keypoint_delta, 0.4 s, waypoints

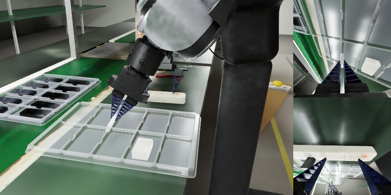R 55 377 972, -7 93 -37, 98 0 -18, 103. L -91 340 668, -45 89 -5, 88 44 -16, 11. Camera 419, 0 39 92, 100 0 0

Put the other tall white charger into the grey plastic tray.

R501503501500502503500501503 L497546501478477444497485442
